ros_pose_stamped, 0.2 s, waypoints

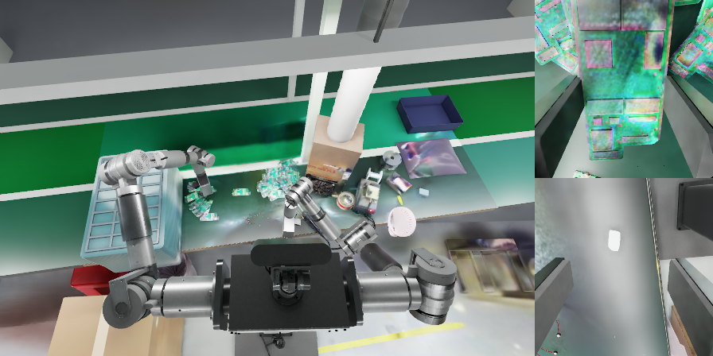R 337 -50 57, -1 1 -100, -100 9 1, 46. L 537 330 54, -6 -1 -100, 93 37 -6, 38. Camera -100 49 1295, 49 -1 -87, -2 -100 0
right_pose: {position: {x: 0.3366, y: -0.0497, z: 0.0574}, orientation: {x: 0.674, y: -0.739, z: -0.006, w: 0.000}}
right_gripper: {position: 0.0458}
left_pose: {position: {x: 0.5374, y: 0.3298, z: 0.0543}, orientation: {x: -0.559, y: -0.828, z: 0.021, w: 0.021}}
left_gripper: {position: 0.0378}

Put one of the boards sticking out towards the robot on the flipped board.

right_pose: {position: {x: 0.3363, y: -0.0496, z: 0.0575}, orientation: {x: 0.674, y: -0.739, z: -0.006, w: 0.000}}
right_gripper: {position: 0.0445}
left_pose: {position: {x: 0.5409, y: 0.2708, z: 0.0515}, orientation: {x: -0.615, y: -0.788, z: 0.008, w: 0.013}}
left_gripper: {position: 0.0338}
